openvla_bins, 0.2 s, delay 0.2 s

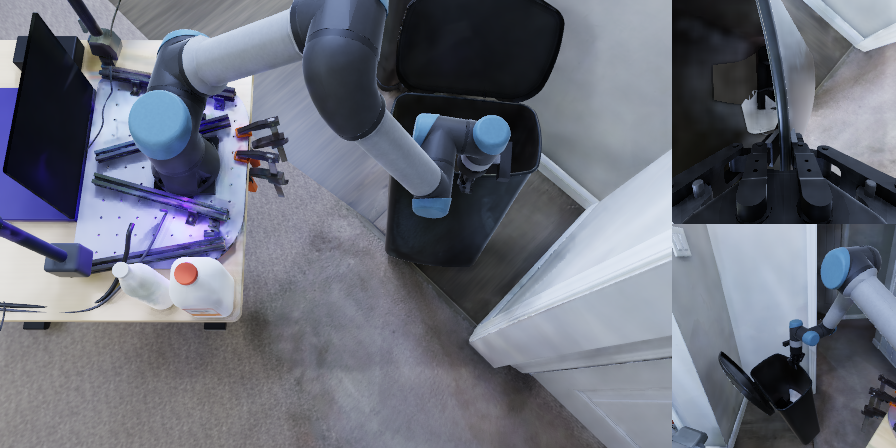R 324 -118 1425, 1 24 97, -13 96 -23, 9. Camera 1929, 1 -29 -96

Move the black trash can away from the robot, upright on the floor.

129 128 128 128 128 128 73
